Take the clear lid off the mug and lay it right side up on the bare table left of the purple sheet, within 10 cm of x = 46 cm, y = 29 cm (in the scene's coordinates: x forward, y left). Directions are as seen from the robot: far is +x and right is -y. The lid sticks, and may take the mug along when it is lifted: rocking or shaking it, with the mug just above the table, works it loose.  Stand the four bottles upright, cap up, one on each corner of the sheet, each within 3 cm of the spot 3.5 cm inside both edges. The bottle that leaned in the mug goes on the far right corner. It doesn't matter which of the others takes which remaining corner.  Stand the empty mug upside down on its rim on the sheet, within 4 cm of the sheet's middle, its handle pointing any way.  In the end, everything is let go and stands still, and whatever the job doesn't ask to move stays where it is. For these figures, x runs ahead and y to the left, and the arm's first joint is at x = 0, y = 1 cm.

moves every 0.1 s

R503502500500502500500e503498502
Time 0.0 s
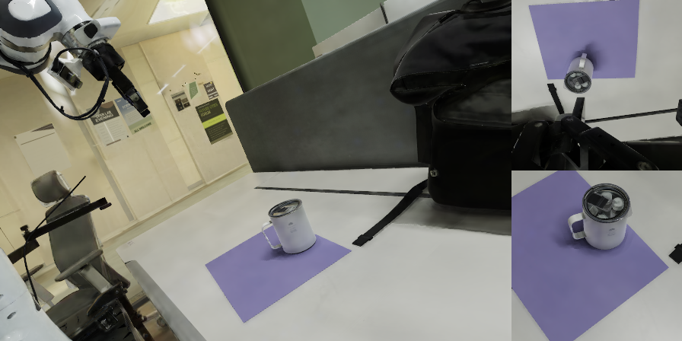C512 R439487443526597502469506595088e335414359

R512509501501506502500e511494509
R526520502502513503500e524489519
R543533502503522505500e540484530
R559547500504530507500e558480540
R571560498505536508500e576481547
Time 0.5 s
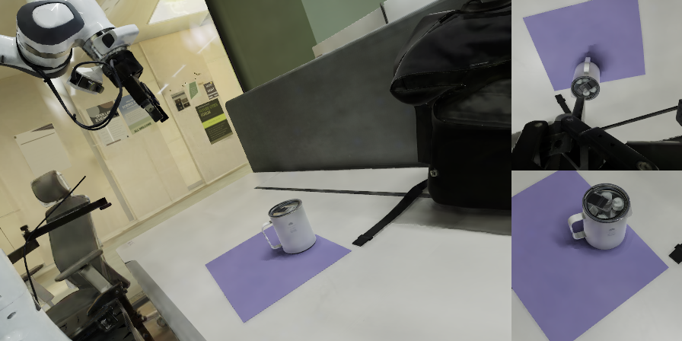C512 R448497442522598501489501599088e345410366

R579571494505541509500e591485549
R581582489505544510500e603493547
R578590484504545511500e609502542
R573596479504545510500e611512535
R565596475503544509500e606521528
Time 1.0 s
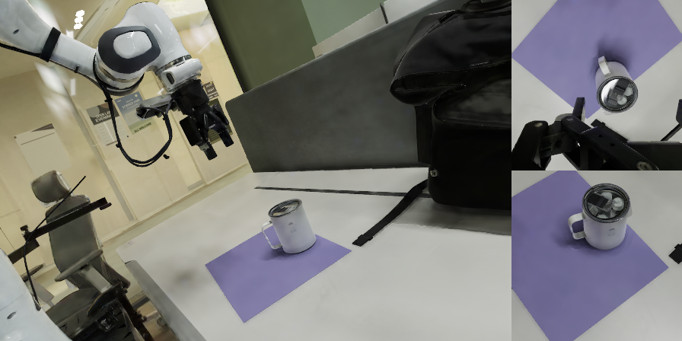C512 R473528434509600500542497591088e376408379

R555592474502541508500e596527520
R544581476502536507500e583529512
R534564482502529505500e566527506
R524543491501521503500e545521503
R516521499500513501500e526513501
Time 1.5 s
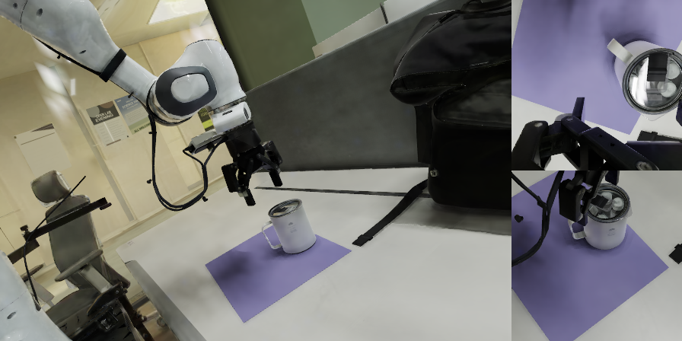C512 R485556424499600500573501568088e402417384

R510506503500507500500
R508497504500504499500
R506495503
R505496501
R504497500
